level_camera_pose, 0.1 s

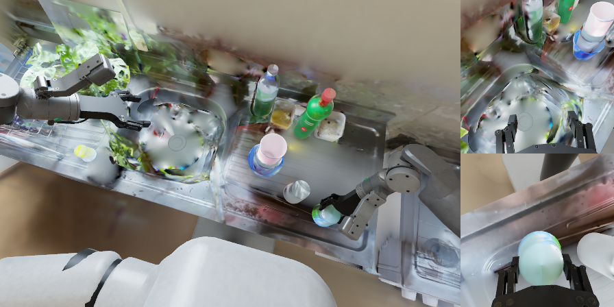R 312 710 36, -28 91 -30, -79 -4 61, 58. L -225 499 275, 65 70 30, 43 0 -90, 71. Camera 923, 0 95 31, 100 0 0
R578678259472591470421496561058 L444625319565570530543500410071

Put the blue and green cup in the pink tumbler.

R553668252433569472436465569016 L444625319565570530543500409072
